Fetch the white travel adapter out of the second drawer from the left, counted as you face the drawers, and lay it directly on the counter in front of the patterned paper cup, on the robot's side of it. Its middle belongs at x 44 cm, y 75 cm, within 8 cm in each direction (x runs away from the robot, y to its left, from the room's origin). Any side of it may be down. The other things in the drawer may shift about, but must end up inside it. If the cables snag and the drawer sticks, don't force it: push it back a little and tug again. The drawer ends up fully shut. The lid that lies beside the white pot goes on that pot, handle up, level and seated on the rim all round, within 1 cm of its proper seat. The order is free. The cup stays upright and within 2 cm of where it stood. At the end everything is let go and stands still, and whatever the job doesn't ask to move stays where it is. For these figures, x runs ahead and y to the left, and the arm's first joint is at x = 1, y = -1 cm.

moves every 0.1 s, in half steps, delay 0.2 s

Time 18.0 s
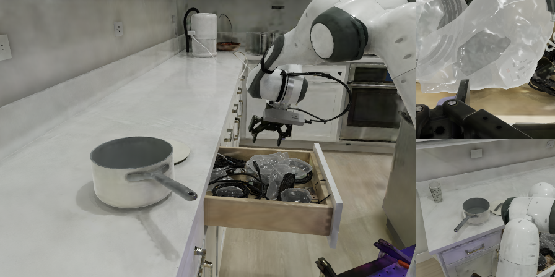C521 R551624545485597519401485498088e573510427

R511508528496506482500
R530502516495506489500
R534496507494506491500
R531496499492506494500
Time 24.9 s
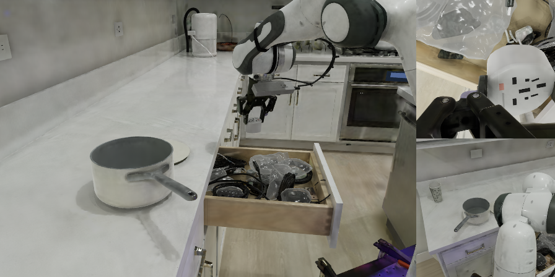C521 R538600541494598519404500471057e574502418

R499502504
R499502504
R499502504
R499504504
R499504504
R499502504
R499502504
R499500504
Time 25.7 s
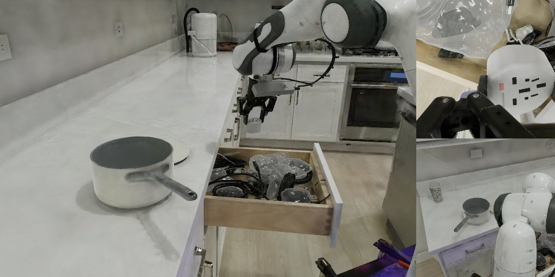C521 R538600541494598520404500471057e574502418

R499500504
R499498504
R499498504
R482488486500496500490
R470478466500492500490
R441460431500486500490
R422444399498482500490
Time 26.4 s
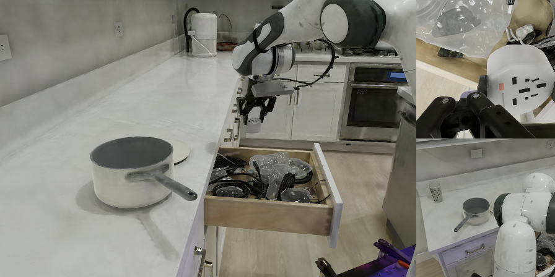C521 R537600541495598520405501470057e574502417

R410430369497482503490
R410424348495480503490
R414424337493480504490
R419426334493480504490
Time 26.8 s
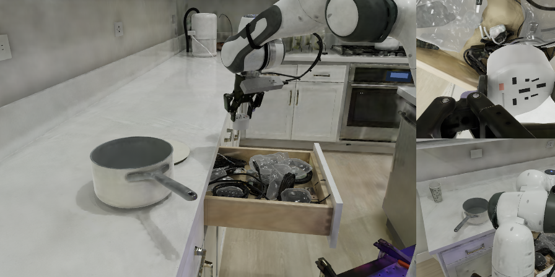C521 R524593532494597522408503461057e574498411

R421428333492480502490
R423430335492478502490
R422434337492478502490
R423436341492478500490
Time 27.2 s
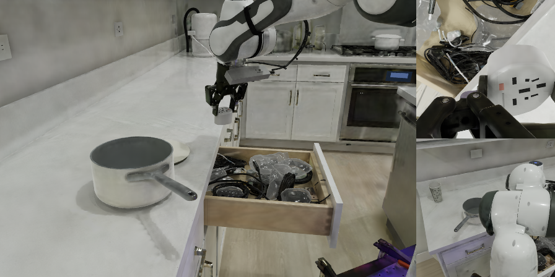C521 R509583515491597522413503452057e579492402

R423442341492480500490
R423446343492480500490
R422454346493478497490
R420458348495478497490
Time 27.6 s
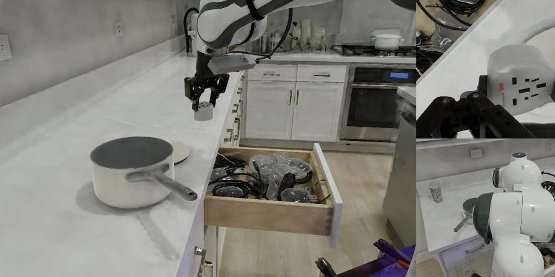C521 R491572492487597519420502440057e584488395

R417466351495478497490
R413470354495480497490
R412476356497480495490
R410482358497480495490
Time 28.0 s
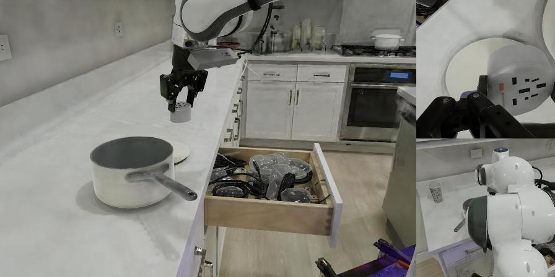C521 R476566470484597517428500430057e585487391

R407490361497480495490
R403498364499480494490
R399502365499480494490
R397504365498480492490
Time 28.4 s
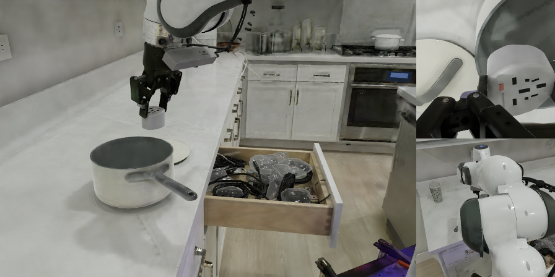C521 R463563451482597514436499423057e582487388

R396504366498480492490
R394502368499480494490
R390504369499480494490
R390504369499480494490
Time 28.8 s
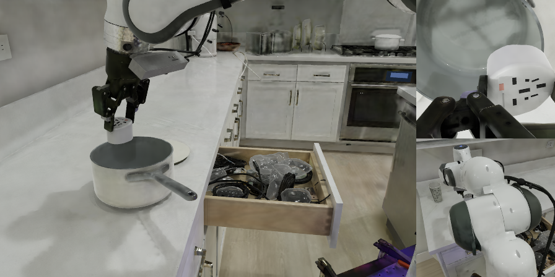C521 R445564427481597512447500415057e573491385

R390516377499482494490
R389526384497482495490
R391552402497486495490
R393570418497488495490
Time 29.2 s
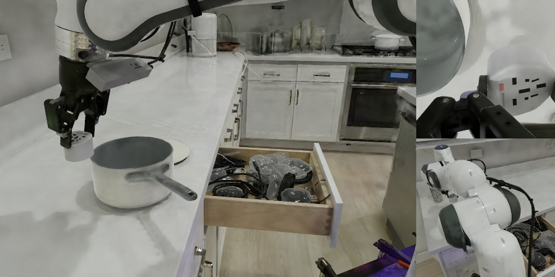C521 R429565408480597510458500409057e562497382

R405592444497492495490
R415604462497496495490
R426612480
R432612489
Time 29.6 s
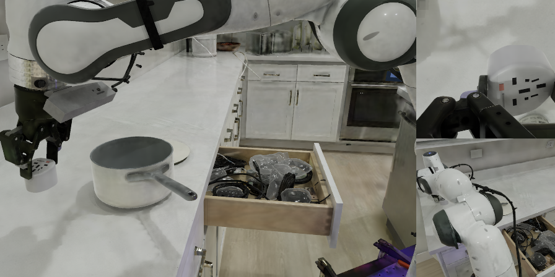C521 R414576396480598509464501407057e549509380

R435608492
R437604494
R451584493
R463568492495502503490
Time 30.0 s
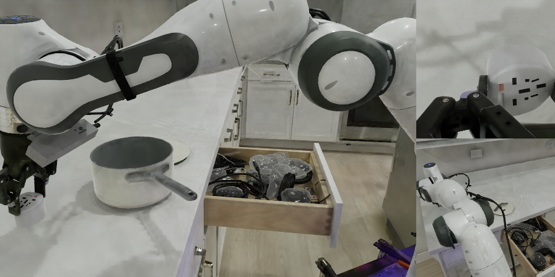C521 R406594396483598510465503406057e539521380

R475548489495502503490
R485536487495502503490
R493528487494502501490
R497528486494502499490
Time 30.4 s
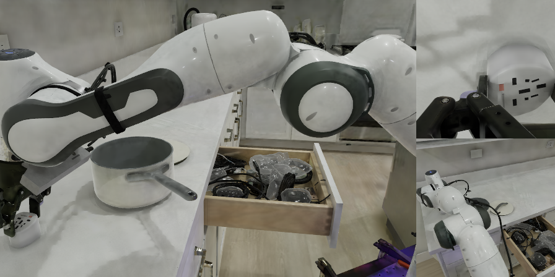C521 R402605396482598510465503406058e534529380

R499528488494502499490
R499528488494502499490
R499528488494502499490
R499528488494502499490
R499528488494502499490
R501528487494502499490
R501528487494502499530
R501528487494502499530
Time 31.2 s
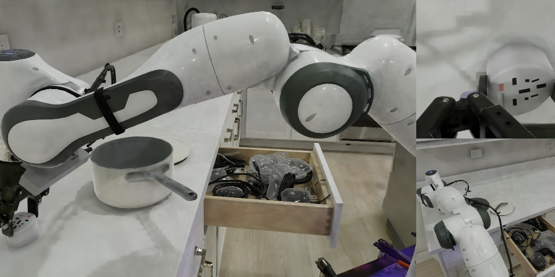C521 R401605396481598510465503406058e534530380

R505502487496502499530
R509474488496500499523
R518422490498500498515
R527380492500500498506
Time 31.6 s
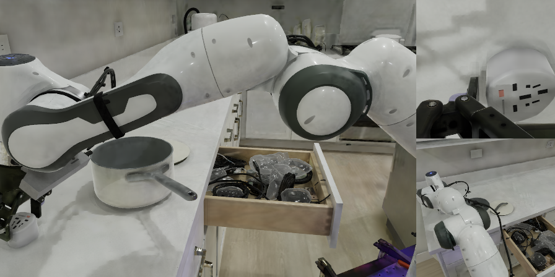C521 R401606396481598510465503406073e534531380

R548346493
R566328493
R584332518501502494500
R600346541500504492500
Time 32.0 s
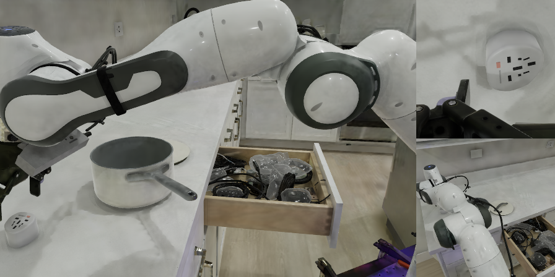C521 R401592396479597510464502407088e537525381

R611384581497510488500
R617414615497514486500
R616446638495516487500
R613464644493516487500
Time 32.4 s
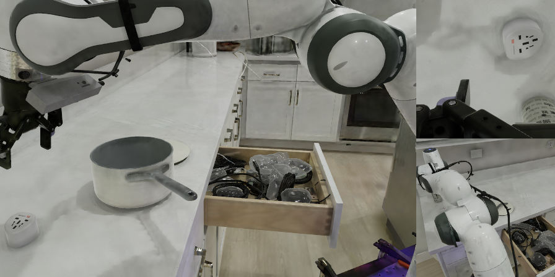C521 R410569403479597511460501408088e544514382

R610476641491516488500
R606478634489516488500
R600478625490516490500
R595478618490516490500
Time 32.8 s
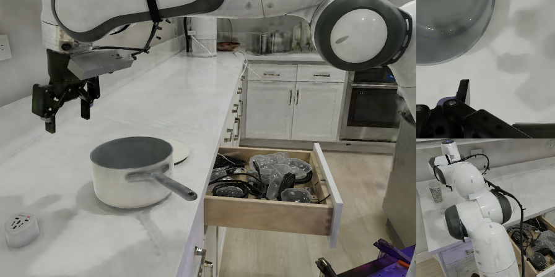C521 R422563429484598512450503413088e550508389

R580480590490512492500
R567482567490508494500
R546484529490502494500
R531486499491500496500
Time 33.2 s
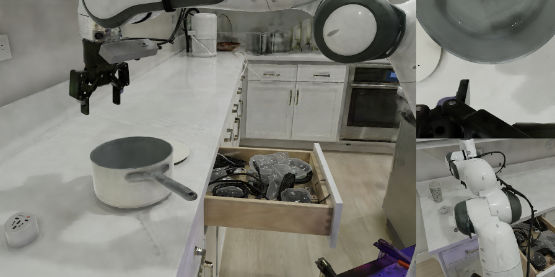C521 R433561450487598512442502419088e553507396

R521486483493498495500
R516486480493496497500
R516486480493496497500
R516486480493496497500
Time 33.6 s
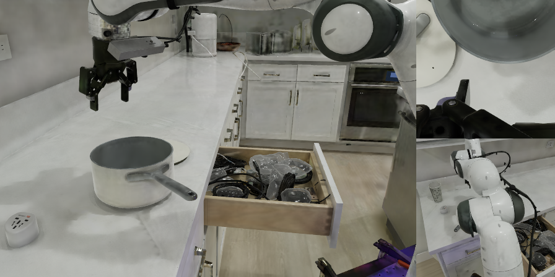C521 R436561454488599511440502420088e554506397

R515488484495496497500
R512492491
R507496496
hold
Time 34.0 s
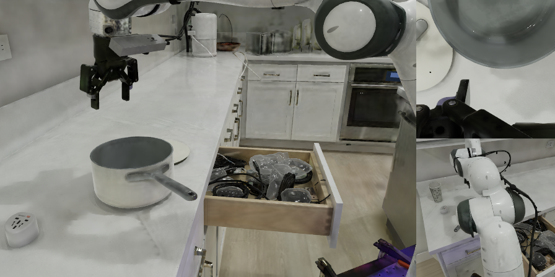C521 R437559452489599508441500419088e555506397

R500506502
R500506502
R500506500
R500506500
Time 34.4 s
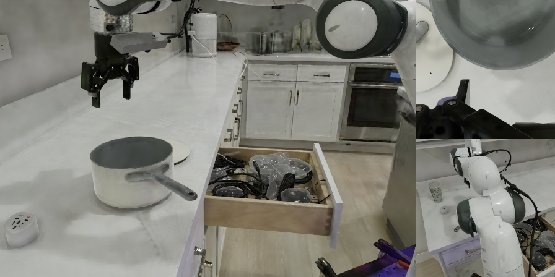C521 R438558452489599508442500419088e555505397

R498504500
hold
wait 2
R505510521500508500468
R513520540500516500468
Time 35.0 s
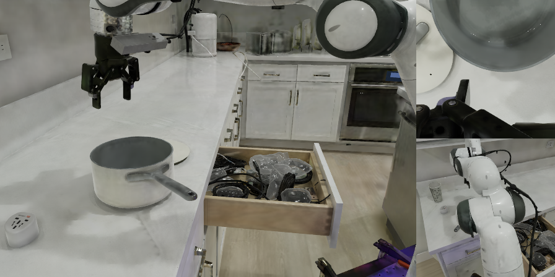C521 R438559452490599508442500419088e555505397

R525536574498528500470
R531550602496538501480
R537560625494546501489
R537568637494552501500
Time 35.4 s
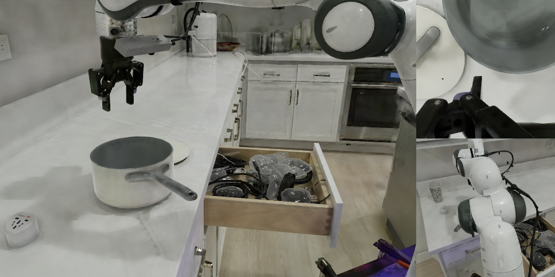C521 R442562458492599508436501423063e555506398

R536570641495554503500
R530568641495556503500
R524572632495556503500
R518578623497556503500
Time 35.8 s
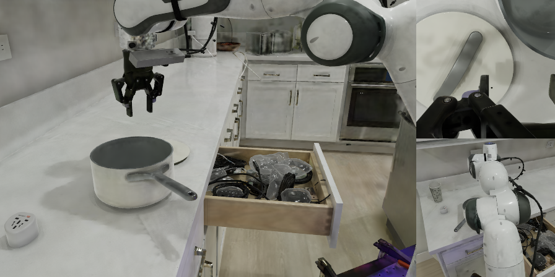C521 R451572477495600506420500440055e554510405

R509594603497556503500
R501606586498554500500
R491608561498550502500
R485606542498546502500
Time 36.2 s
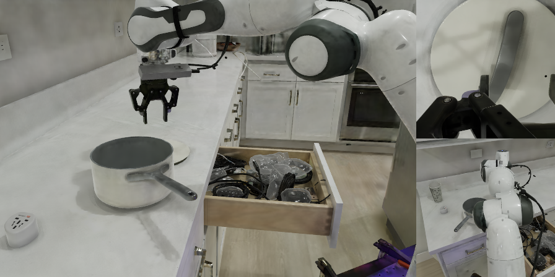C521 R458585494497600503407499464055e552517413

R482586527501534504500
R482566519501524504500
R485550514503514503500
R488544511503510503500
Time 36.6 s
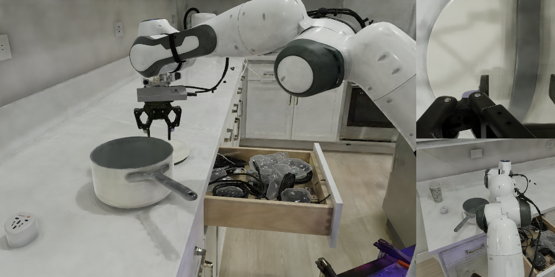C521 R459601499499600502402499482055e549524417

R490530510501508504500
R492518508501506504500
R491508506501506504500
R491504506501506504500
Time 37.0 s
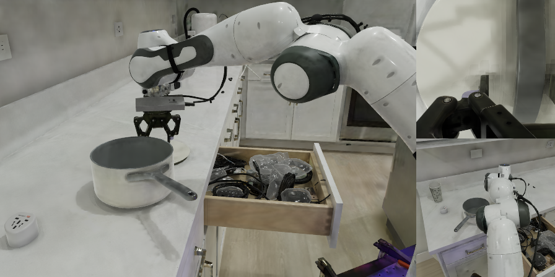C521 R458607500499600502401499485055e548526417

R493502506501506504500
R493502506501506504500
R493502506
R497504503
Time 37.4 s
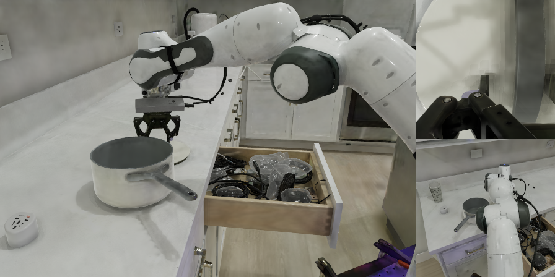C521 R458607500499600502401499486055e548527417

R498504502
R498504500
hold
hold
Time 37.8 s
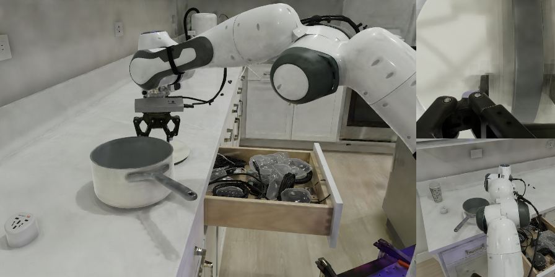C521 R457607501498600503401498488055e548527418

hold
hold
hold
hold
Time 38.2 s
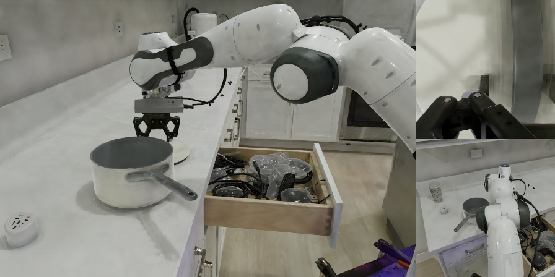C521 R457608500497600503401498488055e548527418

hold
R500498500500500500460
R500498500500500500460
R500498500500500500460
R500500500500500500460
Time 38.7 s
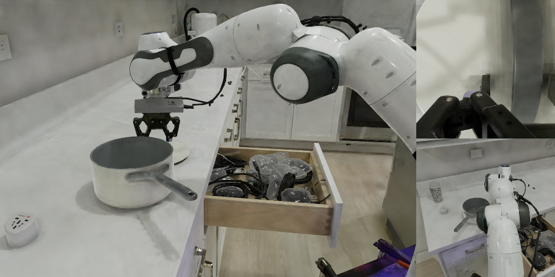C521 R457608500497600502401498488049e548527418

R500500500500500500466
R500500500500500500475
R504480501500500500479
R506458501500500500479
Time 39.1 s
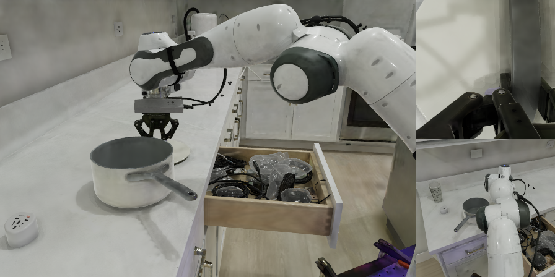C521 R457608500497600502401497488021e548527418

R511414502500500500480
R517370502
R523332501
R529312500
R523320476
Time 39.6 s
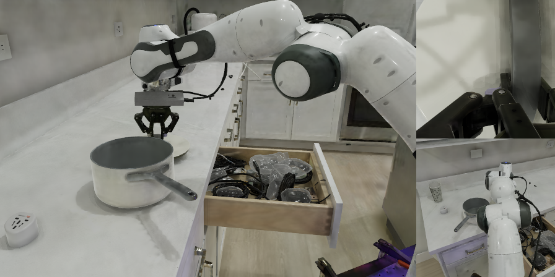C521 R457603501496600503401497488021e549526418

R517336451
R499388408503498493490
R487432372505500493490
R481466344502500491490
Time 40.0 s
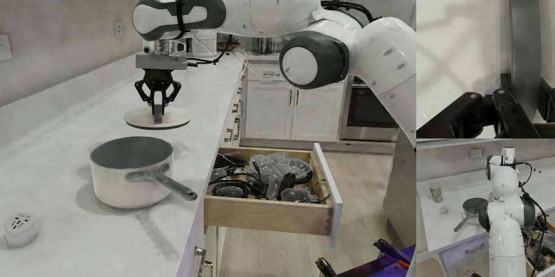C521 R459576498494600501401494488021e552520416

R482486330502500491490
R486490333
R492490338
R498490347
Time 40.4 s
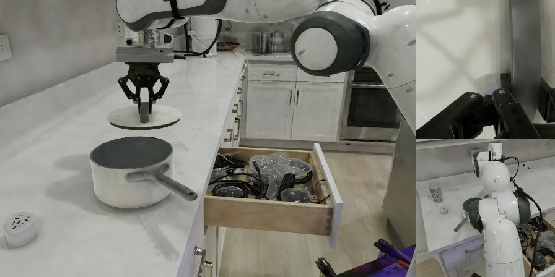C521 R452571476497600501401497487021e553512407

R499492352
R508510390
R512526426
R519522467
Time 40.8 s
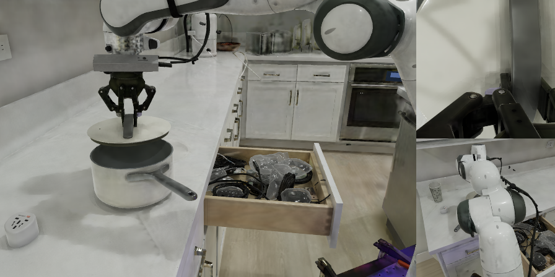C521 R447572452498600501401498487021e555505397

R523510495
R522494507
R520482508
R518478506
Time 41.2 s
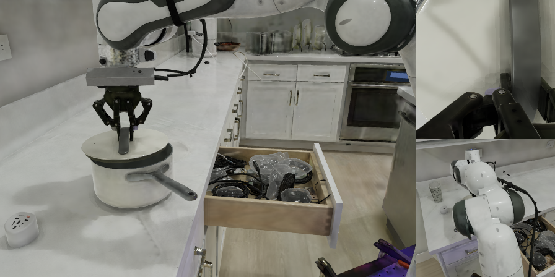C521 R446577445498600501401498487021e557502393

R513480503
R509488502
R504498499
R500506500
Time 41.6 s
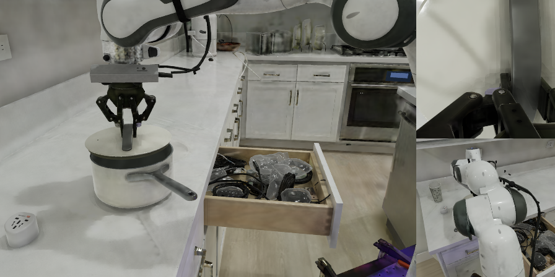C521 R448574446498600502401498488021e559501393

R496508499
R496506501
R494502501
R495500505
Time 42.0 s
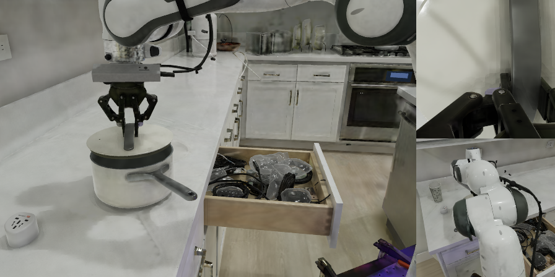C521 R449574445498600503401498488021e560500392

R497500505
R497500505
R495500503
R494500501
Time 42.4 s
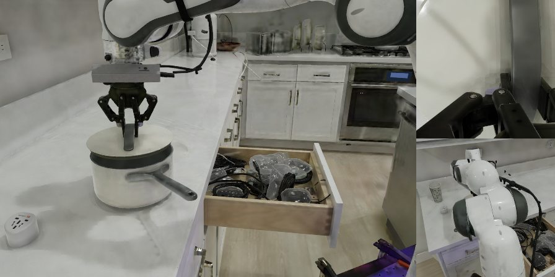C521 R449574445498600503401498488021e560500392

R494500501
R494500501
R495500503
R497500503
R497498503
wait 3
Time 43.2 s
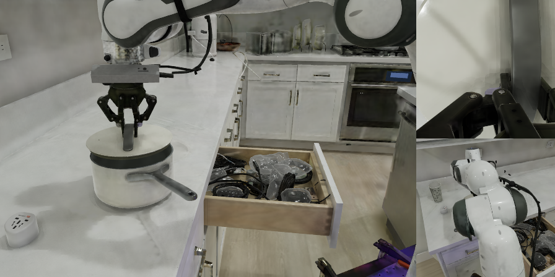C521 R449575445498600503401498488021e560500392

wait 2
R503514497
R503528497
R503536497
R502538498
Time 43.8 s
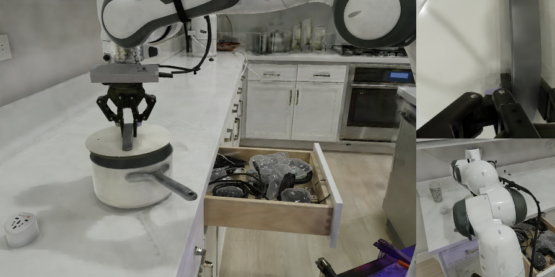C521 R448575446498600503401498488021e559501392

R503536497
R505530497
R505520495
R507514494
